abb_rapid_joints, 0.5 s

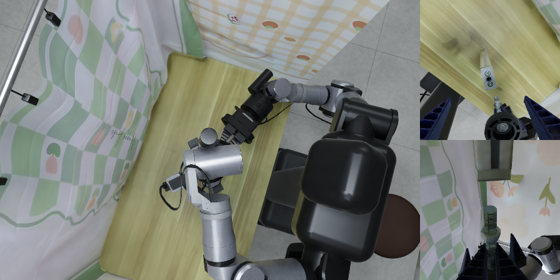R joints -3 -28 2 -124 -112 48 21, 348 -31 384, 41 91 9, -91 42 -1, 11. L joints -125 46 -73 -76 114 103 -20, 380 39 455, 12 4 -99, 70 -71 6, 94. Camera 346 81 1423, 4 -13 -99, -95 -30 0
T_ROB_R: MoveAbsJ [-2.5,-27.8,1.8,-124.4,-111.7,47.6,20.9], vmax, fine, tool0;
T_ROB_R: g_MoveTo 11.2;
T_ROB_L: MoveAbsJ [-125.4,45.7,-73.0,-75.5,113.6,103.3,-20.2], vmax, fine, tool0;
T_ROB_L: g_MoveTo 94.3;

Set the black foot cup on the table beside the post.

T_ROB_R: MoveAbsJ [2.7,-34.7,-10.0,-124.9,-108.0,55.7,-0.4], vmax, fine, tool0;
T_ROB_R: g_MoveTo 0.0;
T_ROB_L: MoveAbsJ [-118.3,59.5,-71.1,-98.5,102.9,93.4,3.8], vmax, fine, tool0;
T_ROB_L: g_MoveTo 95.0;
